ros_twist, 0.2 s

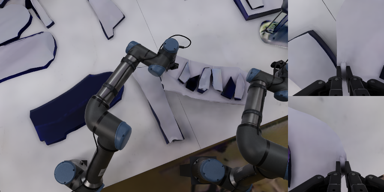R 459 -749 184, 1 -1 -100, -17 -99 0, 8. L 584 -167 180, 0 0 -100, -23 -97 0, 9. Camera -3 -26 1657, 27 0 -96, -1 -100 0

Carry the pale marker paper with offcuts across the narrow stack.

right_twist: {linear: {x: -0.008, y: -0.041, z: -0.026}, angular: {x: 0.03, y: 0.04, z: -0.05}}
right_gripper: {position: 0.000}
left_twist: {linear: {x: 0.017, y: -0.046, z: -0.024}, angular: {x: 0.03, y: 0.00, z: -0.05}}
left_gripper: {position: 0.000}
